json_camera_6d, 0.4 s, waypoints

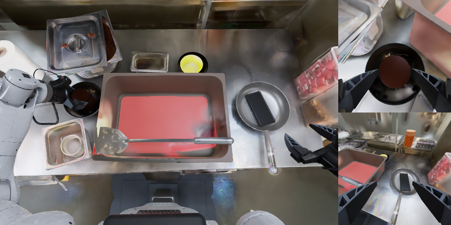R 404 64 581, -28 -55 79, 94 -32 11, 90. L -388 -67 810, 28 1 96, 71 67 -21, 90. Camera 857, 2 -32 -95
{"right": {"position": [0.404, 0.064, 0.581], "rotation": [-0.192, -0.770, -0.608, 0.940, -0.323, 0.113], "gripper": 0.090}, "left": {"position": [-0.388, -0.067, 0.810], "rotation": [0.649, -0.739, -0.179, 0.708, 0.673, -0.213], "gripper": 0.090}}

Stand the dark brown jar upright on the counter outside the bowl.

{"right": {"position": [0.404, 0.064, 0.581], "rotation": [-0.192, -0.770, -0.608, 0.940, -0.323, 0.113], "gripper": 0.089}, "left": {"position": [-0.383, -0.067, 0.819], "rotation": [0.648, -0.739, -0.184, 0.707, 0.674, -0.216], "gripper": 0.090}}
